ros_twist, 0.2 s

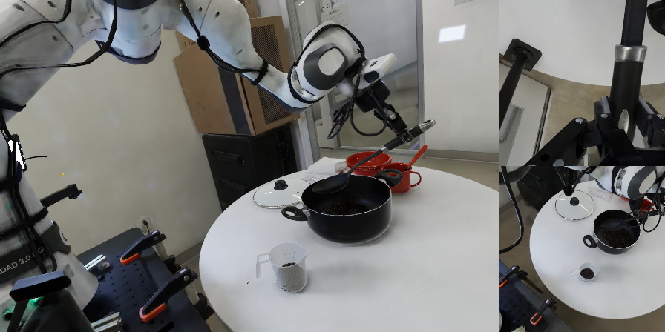R 780 -243 248, 30 -41 -86, 77 64 -3, 28. Camera 133 -522 474, 51 80 -32, 77 -59 -24

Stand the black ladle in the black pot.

twist: {linear: {x: -0.008, y: 0.012, z: -0.137}, angular: {x: 0.02, y: 0.01, z: -0.02}}
gripper: {position: 0.000}
